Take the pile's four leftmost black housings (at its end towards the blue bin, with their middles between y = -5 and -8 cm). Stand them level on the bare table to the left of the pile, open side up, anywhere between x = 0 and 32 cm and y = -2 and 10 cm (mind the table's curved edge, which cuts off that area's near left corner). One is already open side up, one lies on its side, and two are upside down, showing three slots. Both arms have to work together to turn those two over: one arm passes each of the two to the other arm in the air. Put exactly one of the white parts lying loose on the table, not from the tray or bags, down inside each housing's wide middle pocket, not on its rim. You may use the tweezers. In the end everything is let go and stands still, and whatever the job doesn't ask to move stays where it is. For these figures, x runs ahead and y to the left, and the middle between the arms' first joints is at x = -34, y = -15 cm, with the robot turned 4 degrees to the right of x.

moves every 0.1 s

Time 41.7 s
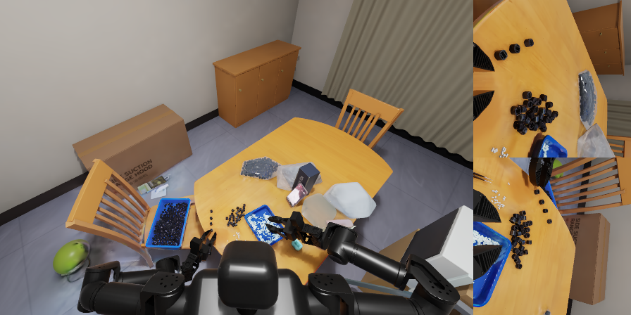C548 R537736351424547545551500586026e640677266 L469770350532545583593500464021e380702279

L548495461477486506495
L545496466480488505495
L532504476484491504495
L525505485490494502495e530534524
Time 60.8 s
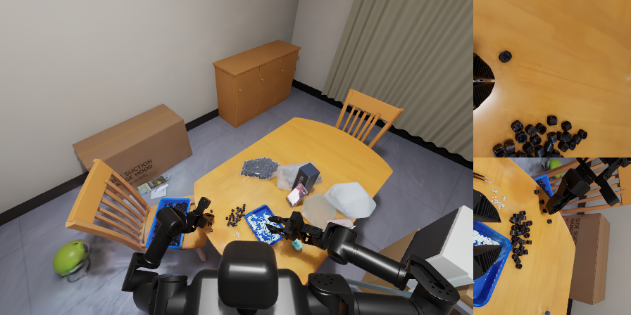C548 R537736351424547545551500586026e640677266 L464771376534581547581500442003e404737289

L496502505
L498502501
L500502499500500501514e486487500
L500502500500500501507e483483500
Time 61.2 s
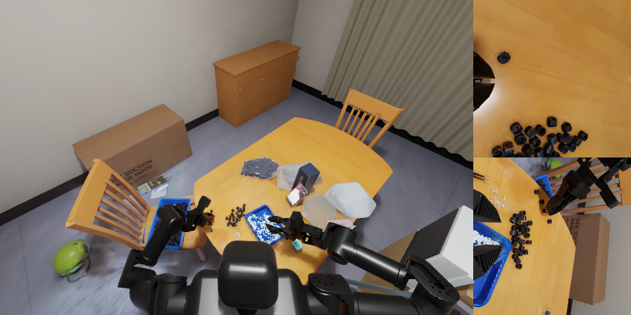C548 R537736351424547545551500586026e640677266 L464772377534582547581499442008e401733291

L496503501
hold
hold
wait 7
L500500501e489488500
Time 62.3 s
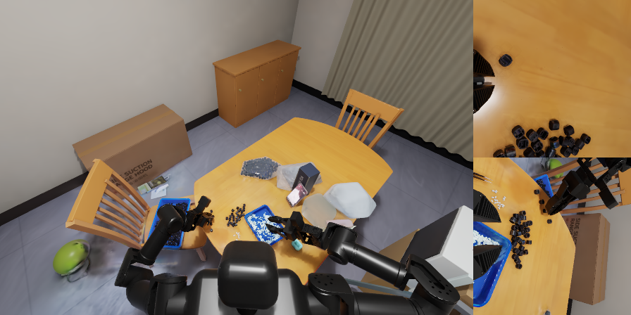C548 R537736351424547545551500586026e640677266 L463772377534582546581500442010e398731291

L499500501e486484500
L497501501
hold
Le491488500
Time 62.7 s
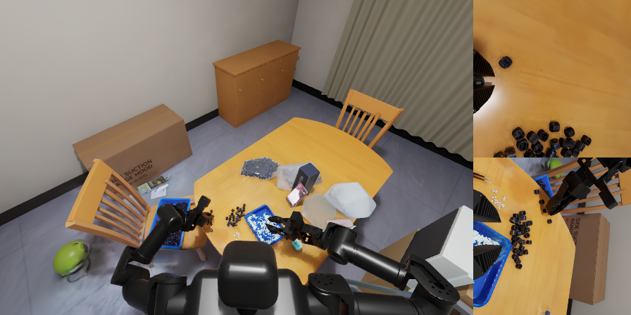C548 R537736351424547545551500586026e640677266 L463772377533582546581500441010e396728291

Le491488500
hold
hold
hold
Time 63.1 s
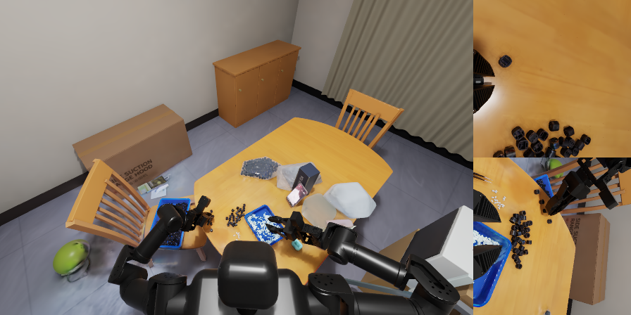C548 R537736351424547545551500586026e640677266 L463772377533582546581500441010e395726292

hold
hold
hold
hold
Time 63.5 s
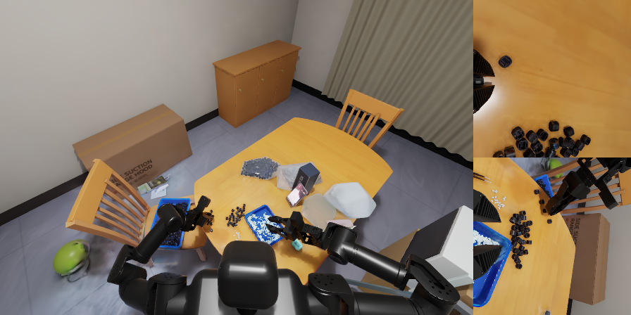C548 R537736351424547545551500586026e640677266 L463772377533582546581500442010e394724292

hold
L503493497500505499500
L507487494501510498500
L514488488502520498500
L523494479501529497500e482470499
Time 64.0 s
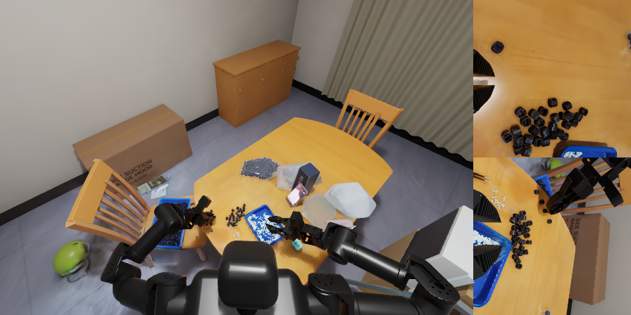C548 R537736351424547545551500586026e640677266 L468768373546580538566498425010e390719292

L525498475501532497500e485473499
L525501474501532497500
L525502473501533497500
L525502474501533497500
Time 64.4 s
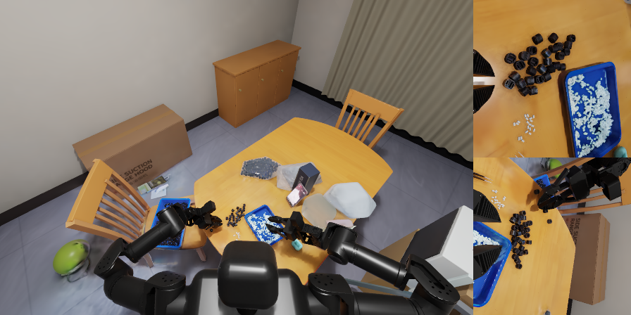C548 R537736351424547545551500586026e640677266 L479768363563576513523497403010e387712293

L524502476500532496500
L525501476500532496500
L524503477501532496500
L526503478501532496500
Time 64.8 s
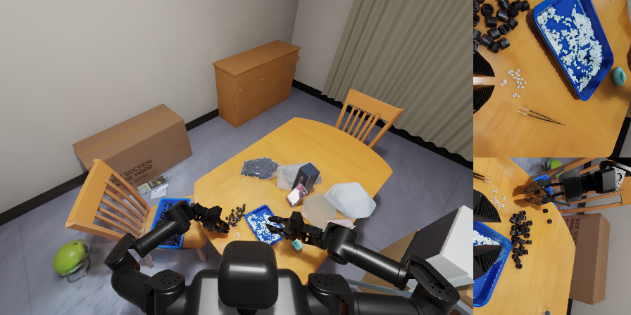C548 R537736351424547545551500586026e640677266 L489768352566573481474498403010e392715299

L522505481500527497500
L518504485501522497500
L509503493500512498500
L503501499e505506502
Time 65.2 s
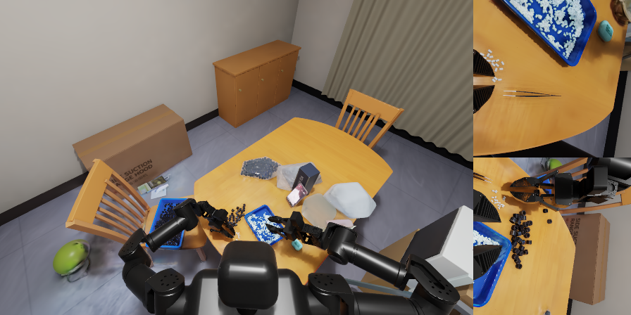C548 R537736351424547545551500586026e640677266 L494769347562570465450500413010e398719305

hold
hold
hold
hold
L508502495504501506500
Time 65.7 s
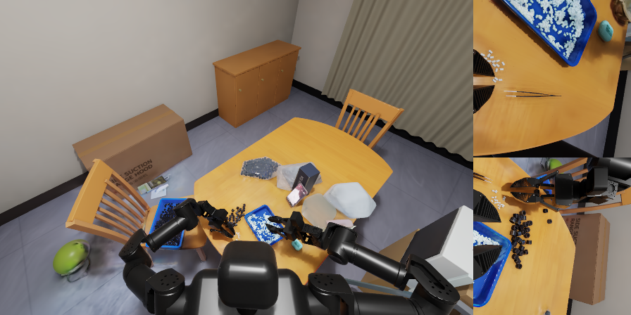C548 R537736351424547545551500586026e640677266 L495770347560572466451500413010e399720306

L515502491507502512500
L523500486510504514500
L524502486511504516500
L517507489508504513500
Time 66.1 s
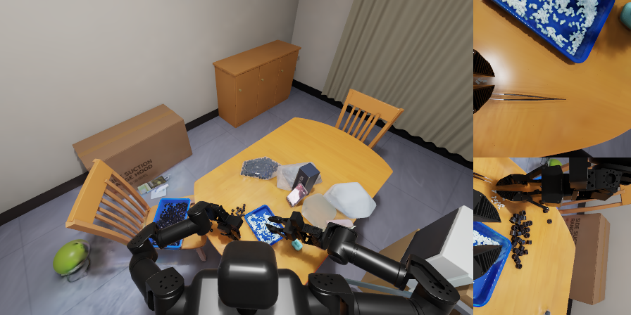C548 R537736351424547545551500586026e640677266 L502772343542587474448500415010e404719312

L508510494506504509500
L500511499503501505500
L501507498
L500505500
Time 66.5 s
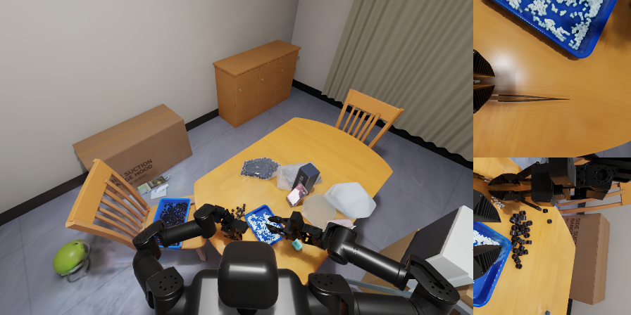C548 R537736351424547545551500586026e640677266 L503775342536590477446500416010e407719315

L500505499
L500503500500500500495
L500502500500500500495
L500501500500500500495
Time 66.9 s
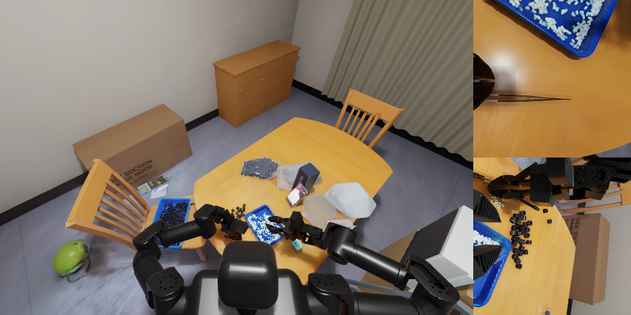C548 R537736351424547545551500586026e640677266 L503776342536590477446500416002e407719315

hold
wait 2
L498489502500497499509
L496478504500493497500
L481478520499485493500
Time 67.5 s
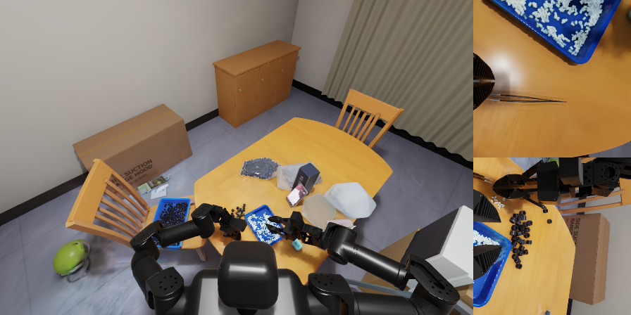C548 R537736351424547545551500586026e640677266 L502771344541589479453501412002e404718313

L466485533498479490500
L456494541498476489500
L456497541498476489500
L456500539498476490500
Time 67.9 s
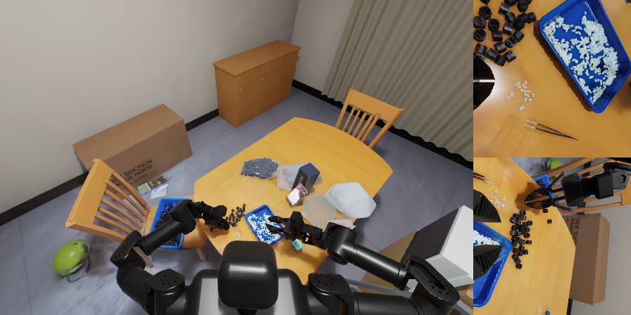C548 R537736351424547545551500586026e640677266 L485769360559580494485503401002e393716300

L457499539498476490500
L463500533498480491500
L467501529499483493500
L476501520499488494500
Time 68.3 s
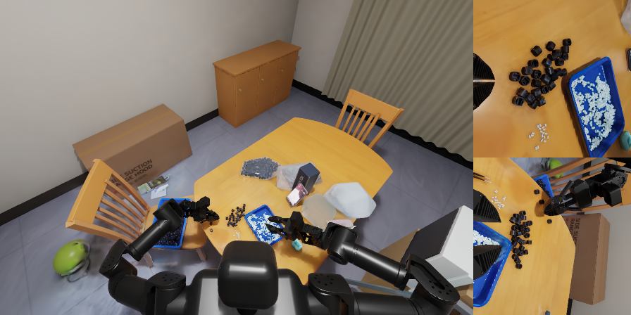C548 R537736351424547545551500586026e640677266 L471769373568572510513501401002e388715293

L482502515499491496500
L491501508499495498500
L497499503
L499498501
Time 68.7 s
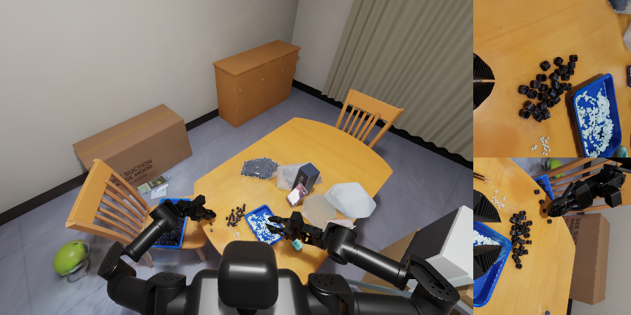C548 R537736351424547545551500586026e640677266 L468770376569571513519500402002e388715291

L500498500
L500497500
L500497500
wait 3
L496502510499499504500
